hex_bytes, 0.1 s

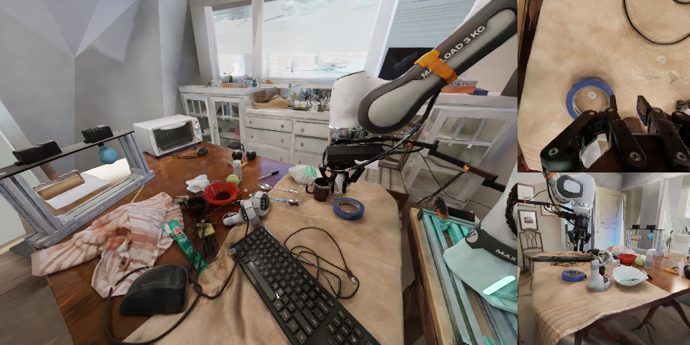R 266 355 486, 9 99 -8, -97 11 20, 32. Camera 498, -1 51 86, 100 2 0

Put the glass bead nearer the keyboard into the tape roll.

86B8888427D47C3865A3F
